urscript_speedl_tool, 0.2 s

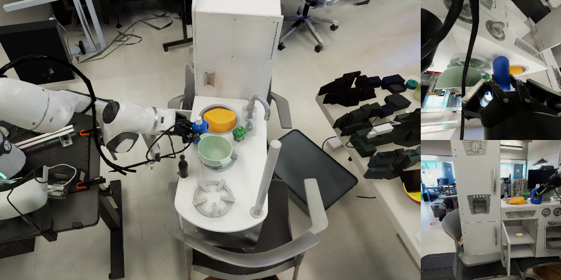R -43 865 731, 70 63 34, -44 0 90, 45. Camera 1190, 0 78 62, 100 -1 0

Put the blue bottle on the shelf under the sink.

speedl(in_tool([-0.062, 0.008, -0.070, 0.00, 0.00, 0.00]), a=5)
rq_move(241)
